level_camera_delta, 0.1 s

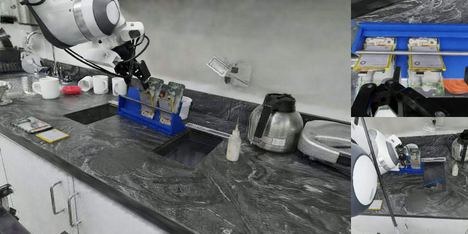R -120 174 770, 30 88 38, -78 0 62, 88. Camera 324, 2 34 94, 100 -7 0

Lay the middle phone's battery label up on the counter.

R507502509501502499501
